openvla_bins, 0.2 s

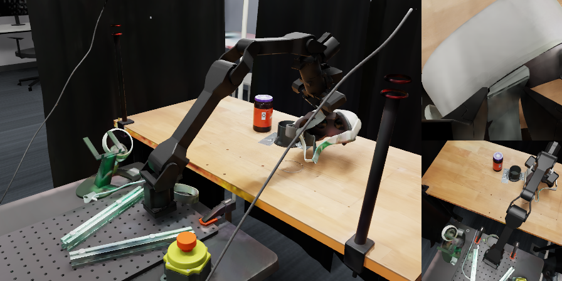R 344 -91 1163, 41 69 59, 39 45 -80, 21. Camera 547, 0 -92 -40

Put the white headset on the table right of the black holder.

133 134 135 128 128 128 0
